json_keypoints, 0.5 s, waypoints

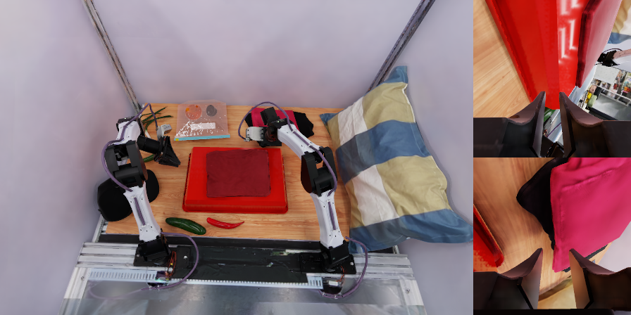R 536 -139 50, 46 1 -89, 89 3 46, 35. L 356 289 107, 3 -84 -55, -5 -55 83, 19. Camera -166 32 995, 53 1 -85, 3 -100 1
{"right": {"points": [481.4, -140.2, 156.6, 512.0, -139.7, 37.4, 560.8, -138.2, 62.6]}, "left": {"points": [352.1, 389.8, 172.2, 354.5, 278.7, 122.8, 356.6, 300.0, 90.3]}}

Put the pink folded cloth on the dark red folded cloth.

{"right": {"points": [491.3, -141.3, 150.0, 524.8, -140.3, 31.4, 573.6, -138.6, 58.3]}, "left": {"points": [352.0, 389.6, 171.6, 354.4, 278.4, 122.4, 356.6, 299.5, 90.1]}}
